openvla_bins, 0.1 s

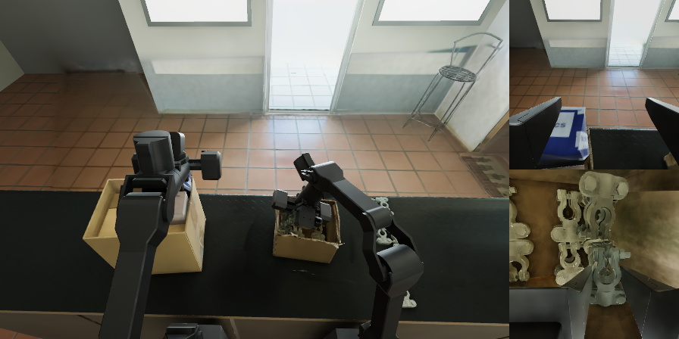R 125 156 806, -28 61 74, -95 -29 -12, 24. L -167 -38 599, 1 -43 90, 100 0 -1, 86. Camera 797, -1 -68 -74

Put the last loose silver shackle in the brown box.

128 129 132 128 128 128 41 128 128 128 128 128 128 255
